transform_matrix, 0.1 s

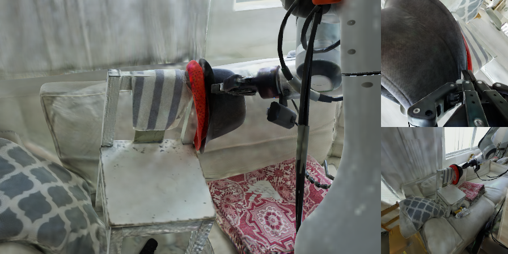R 647 -81 496, 63 69 -35, -36 67 65, 4. Camera -204 349 1153, 71 -30 -63, -39 -92 0
matrix: -0.683 -0.362 0.634 0.647 0.287 0.665 0.689 -0.081 -0.672 0.653 -0.350 0.496; gripper: 0.004

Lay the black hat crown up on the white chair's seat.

matrix: -0.696 -0.351 0.627 0.639 0.276 0.675 0.684 -0.114 -0.663 0.649 -0.372 0.502; gripper: 0.000
